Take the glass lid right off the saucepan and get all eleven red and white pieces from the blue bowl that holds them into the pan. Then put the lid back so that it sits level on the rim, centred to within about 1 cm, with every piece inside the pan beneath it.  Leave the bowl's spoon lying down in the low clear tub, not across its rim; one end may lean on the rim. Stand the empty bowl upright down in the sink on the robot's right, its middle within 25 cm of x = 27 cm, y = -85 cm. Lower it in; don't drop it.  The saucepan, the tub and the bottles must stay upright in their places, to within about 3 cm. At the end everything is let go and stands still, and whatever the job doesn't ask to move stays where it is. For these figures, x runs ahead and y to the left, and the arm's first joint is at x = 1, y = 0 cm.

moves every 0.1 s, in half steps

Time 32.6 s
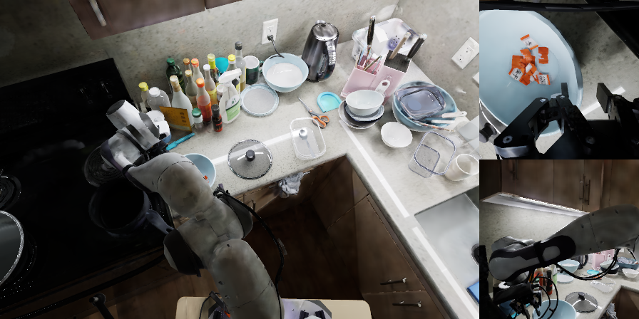C563 R435751369533593485417537541039e481665283

R509508482
R508518479
R507524481
R503522488
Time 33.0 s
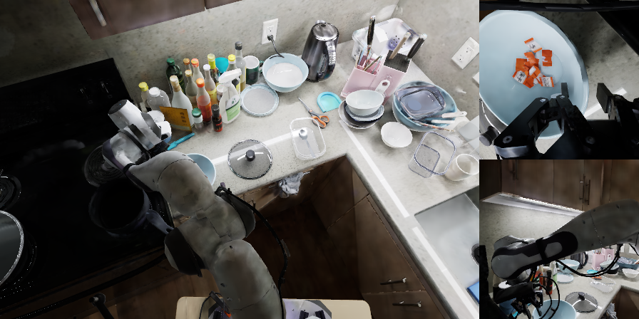C563 R436751367533593483417537542039e483662283

R501512494
hold
R497498505
R497498505
R497498505
R497498505
R497498505
R497498505
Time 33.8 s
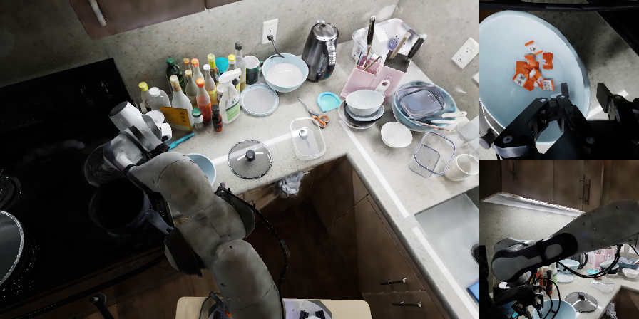C563 R436752366534593482417538541039e483662283

R498500503
hold
hold
hold
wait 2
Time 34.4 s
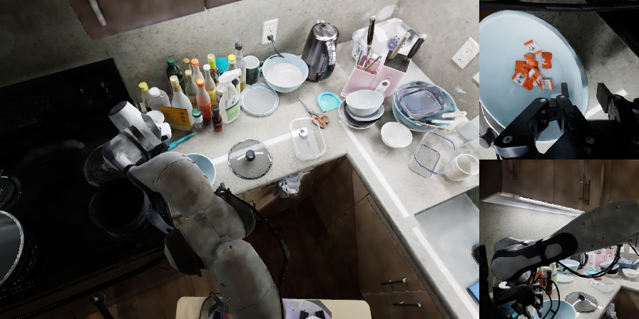C563 R436752366533593483417537541039e482662283

hold
hold
hold
hold
